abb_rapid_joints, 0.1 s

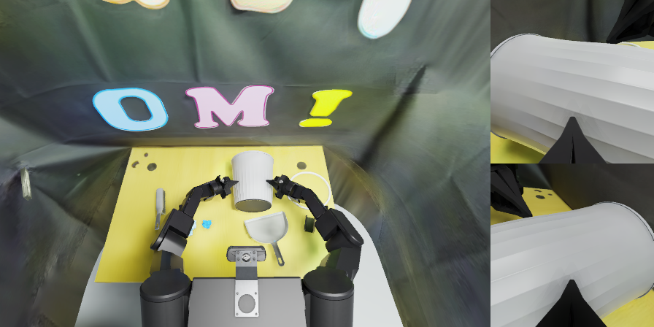R joints -42 25 51 -52 -17 32 -15, 583 -109 185, 57 77 -28, 82 -51 26, 0. L joints 41 -14 -36 44 -2 -43 17, 587 47 176, 48 -83 -28, -87 -41 -26, 0. Camera -102 -6 1347, 56 1 -83, -1 -100 -2
T_ROB_R: MoveAbsJ [-41.7,24.6,51.4,-51.7,-17.5,31.6,-14.7], vmax, fine, tool0;
T_ROB_R: g_MoveTo 0.0;
T_ROB_L: MoveAbsJ [41.0,-14.3,-35.7,44.2,-2.0,-42.5,17.4], vmax, fine, tool0;
T_ROB_L: g_MoveTo 0.0;

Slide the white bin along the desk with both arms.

T_ROB_R: MoveAbsJ [-38.4,22.7,48.6,-49.4,-24.8,32.9,-9.0], vmax, fine, tool0;
T_ROB_L: MoveAbsJ [37.8,-12.8,-30.8,42.7,5.1,-44.2,9.9], vmax, fine, tool0;
